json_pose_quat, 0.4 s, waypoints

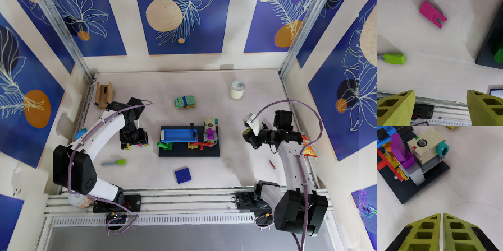R 252 -254 144, 49 52 -70, 73 -68 0, 0. L 220 219 120, -8 -1 -100, 19 -98 0, 55. Camera -169 -15 949, 51 1 -86, -2 -100 -2
{"right": {"position": [0.252, -0.254, 0.144], "rotation": [0.154, -0.844, -0.367, -0.359], "gripper": 0.000}, "left": {"position": [0.220, 0.219, 0.120], "rotation": [0.003, 0.994, 0.097, -0.039], "gripper": 0.055}}

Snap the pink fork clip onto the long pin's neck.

{"right": {"position": [0.252, -0.253, 0.145]}, "left": {"position": [0.261, 0.252, 0.108], "rotation": [0.064, 0.929, 0.327, -0.161], "gripper": 0.056}}
